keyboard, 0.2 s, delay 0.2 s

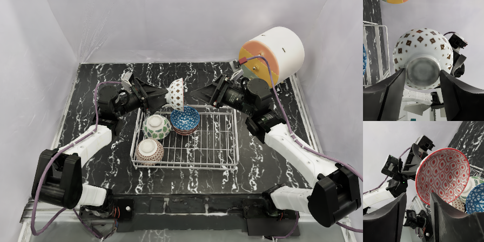R 39 624 488, -84 0 54, 31 81 49, 36. L -72 679 521, 84 1 54, 0 -100 2, 50. Camera 960, -1 85 52, 100 2 0

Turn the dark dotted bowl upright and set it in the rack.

R> a8 w4 L> x13
